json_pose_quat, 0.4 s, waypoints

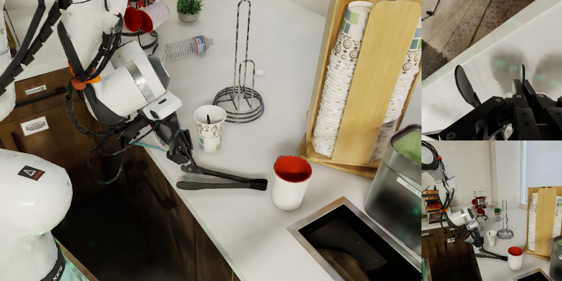R 444 27 33, 9 -51 -85, 85 48 -20, 6. Camera -74 -494 768, 56 50 -66, 66 -75 0
{"arm": {"position": [0.444, 0.027, 0.033], "rotation": [0.169, 0.462, 0.844, -0.212], "gripper": 0.006}}

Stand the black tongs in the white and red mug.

{"arm": {"position": [0.470, 0.027, 0.192], "rotation": [-0.003, 0.540, 0.840, -0.060], "gripper": 0.000}}
